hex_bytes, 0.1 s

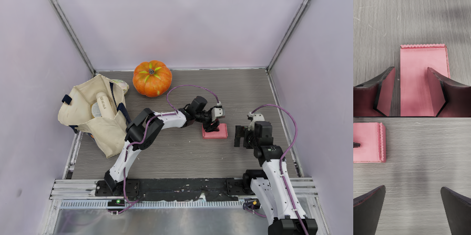R 315 862 374, 0 72 69, 100 0 0, 87. L 201 916 481, 90 44 -1, -2 2 -100, 52. Camera 962, -2 87 50, 100 2 0

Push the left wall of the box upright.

80080080080080080000082B7EC851800800800678
